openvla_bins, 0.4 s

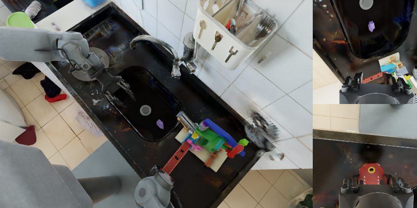R 35 300 813, 16 17 97, -76 -61 24, 56. L -113 -7 771, 55 63 54, 79 -61 -10, 50. Camera 1080, 0 -34 -94

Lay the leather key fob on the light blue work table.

135 120 131 128 128 128 43 128 128 128 128 128 128 144
